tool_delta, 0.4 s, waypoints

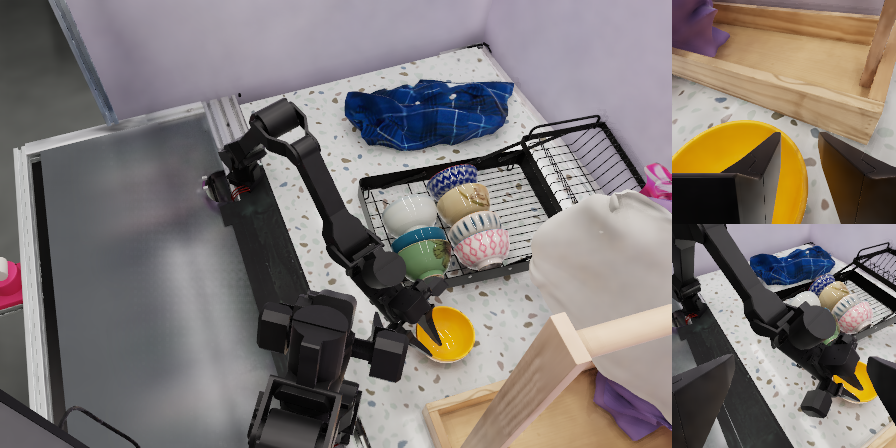R 11 708 335, 23 51 83, 97 -1 -26, 83. L 173 974 394, 66 46 -59, -70 9 -71, 23. Camera 1065, 0 83 56, 100 0 0

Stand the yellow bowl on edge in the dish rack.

R500500500500500500501 L487501520499500501501
